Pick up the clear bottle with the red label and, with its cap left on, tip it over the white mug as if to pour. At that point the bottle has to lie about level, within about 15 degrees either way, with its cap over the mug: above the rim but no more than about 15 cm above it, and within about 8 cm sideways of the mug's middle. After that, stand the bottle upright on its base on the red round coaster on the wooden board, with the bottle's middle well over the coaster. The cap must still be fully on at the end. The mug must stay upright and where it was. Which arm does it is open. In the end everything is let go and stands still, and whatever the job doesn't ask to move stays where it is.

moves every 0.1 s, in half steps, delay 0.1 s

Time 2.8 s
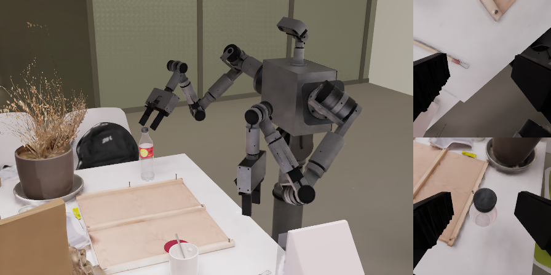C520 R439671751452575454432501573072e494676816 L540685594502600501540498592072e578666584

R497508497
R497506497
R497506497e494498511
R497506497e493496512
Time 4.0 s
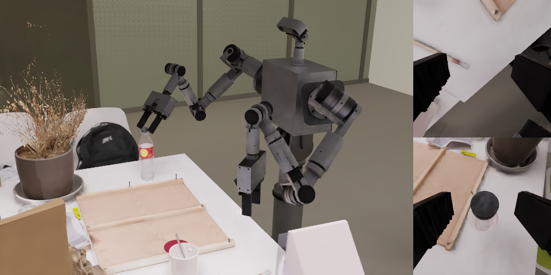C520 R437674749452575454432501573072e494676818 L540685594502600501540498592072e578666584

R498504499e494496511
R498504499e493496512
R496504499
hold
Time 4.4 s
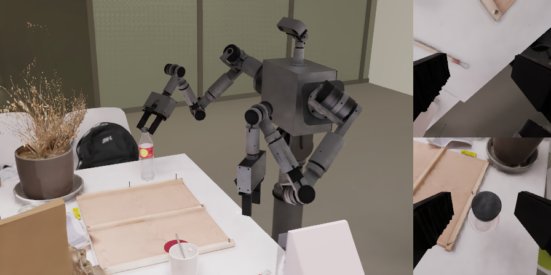C520 R436675749452575454432501573072e494676819 L540685594502600501540498592072e578666584

hold
hold
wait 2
R500502500502498501460
R500502500502498501460
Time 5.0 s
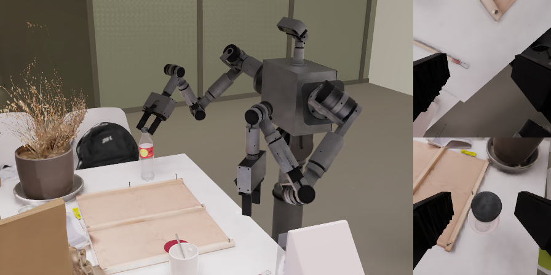C520 R436675749452575454432501573047e494676819 L540685594502600501540498592072e578666584

R500500500500500500477
R500500500500500500489
R500500500500500500495
R500500500500500500495
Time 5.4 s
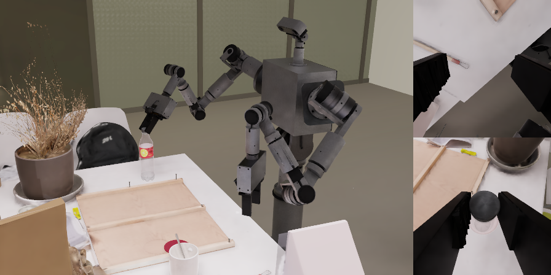C520 R436675749452575454431500573029e493675819 L540685594502600501540498592072e578666584

R500500500500500500495
R500488500500500500505
R500476500
R501470498
R498470499
R498470499
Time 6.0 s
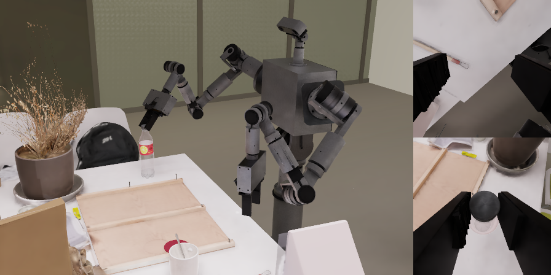C520 R436670749452575454431500573029e490673817 L540685594502600501540498592072e578666584

R500470500
R501470498
R499470497
R498482499e485486501
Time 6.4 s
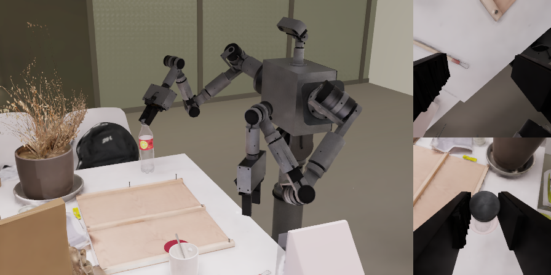C520 R436664748452575454431500573029e487670815 L540685594502600501540498592072e578666584

R498494499e493494508
hold
hold
hold
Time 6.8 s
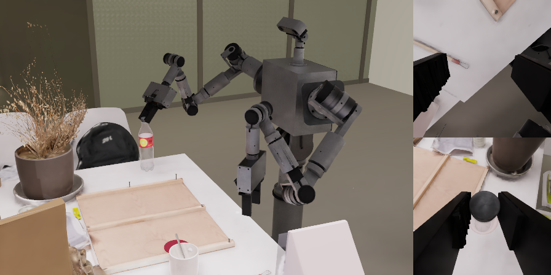C520 R436663749452575454431500573029e485668811 L540685594502600501540498592072e578666584

R516500459499490497500e500500477
R559498360496462494500e506492417
R622486260495432496500e516478356
R679472223498418499500e527460331
R693466259500424504500e534452346
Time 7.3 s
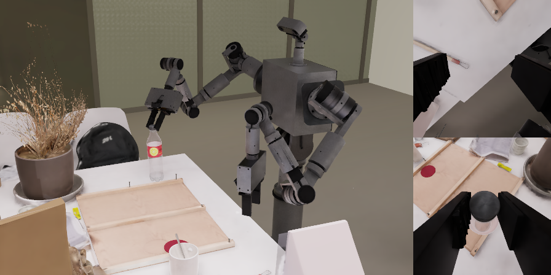C520 R459661706477575438408503538029e488665793 L540685594502600501540498592072e578666584

R643472348500448506500e529462400
R562488444500480504500e515484461
R512496490
hold
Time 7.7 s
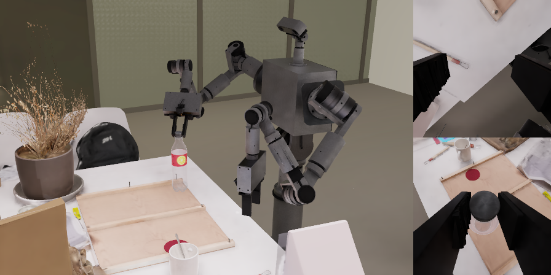C520 R477658687489575434401501516029e492660777 L540685594502600501540498592072e578666584

hold
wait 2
L495502507502502501500e499502502
L482510525509510504500e498504506
L463518552519522505500e497510514
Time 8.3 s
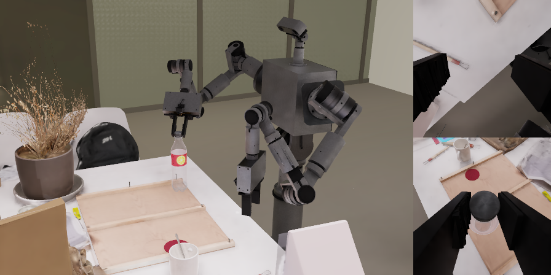C520 R477657687489575434401501517029e492660777 L538685596500600504543497590072e578667585

L449522579529530509500e494512521
L437524600537534514500e495516526
L430522619542538520500e495520530
L425514632547538524500e493522536
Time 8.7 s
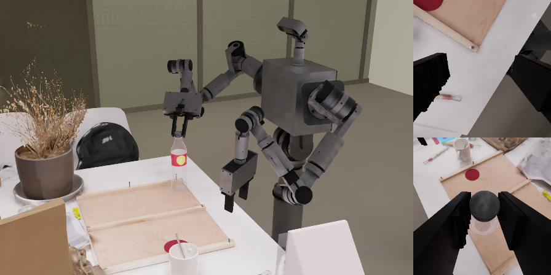C520 R477657687489575434401501517029e492660777 L524690617493595530566482573072e576670589

L421504641550536527500e492520540
L419494642550534532500e493520542
L421484637549528535500e493520542
L422476629546520537500e495520543
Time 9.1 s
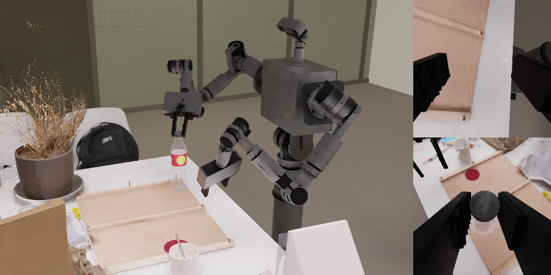C520 R477657687489575434401501517029e492660777 L506689647484574565587479545072e575674598

L423472614544514536500e495518541
L427470598540508534500e496516539
L433472582533502532500e497514537
L442476564526500527500e499510532
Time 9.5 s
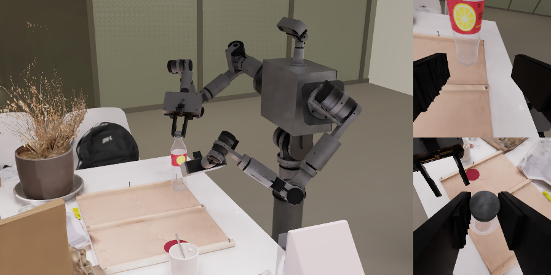C520 R477657687489575434401501517029e492660777 L489682669472545585594493534072e574677605

L452482548522498521500e499508525
L465488532516496515500e501506520
L480492518510496508500e501504513
L493498506e500502504
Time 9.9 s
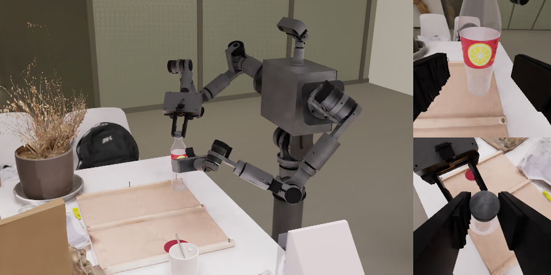C520 R477657687489575434401501517029e492660777 L482679676466531589593500536072e574679610

hold
hold
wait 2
L496502511
L492506522498502499500
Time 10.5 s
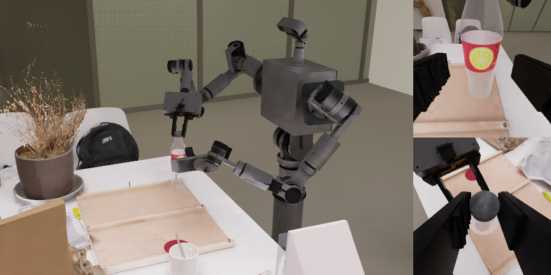C520 R477657687489575434401501517029e492660777 L481679677465531589593499537072e574679611

L493508525
L493506523
L492508521e498496495
L492506521e496496492
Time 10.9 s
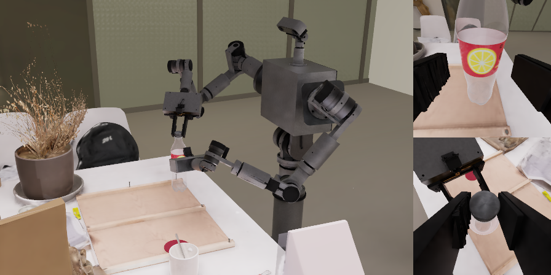C520 R477657687489575434401501517029e492660777 L480681682466530589593499536072e573679613

L497508520
L494506515
L494504515
L495504513
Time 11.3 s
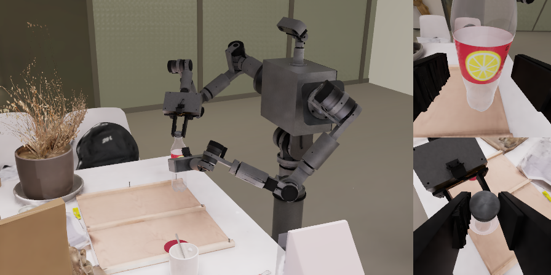C520 R477657687489575434401501517029e492660777 L478682685466531589593499536072e572678612

L496504509e498496489
L496502509e499494485
L500504513
L496504509
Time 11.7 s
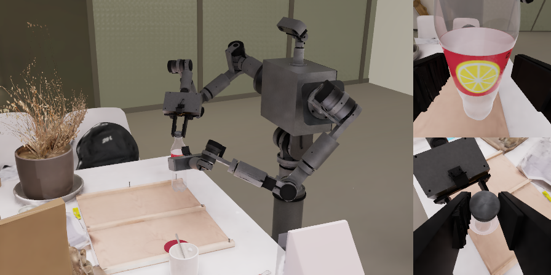C520 R477657687489575434401500517029e492660777 L478683688467531589594499535072e571678612

L497504507
L497502507
L497502507e498496489
L498502506e499494485
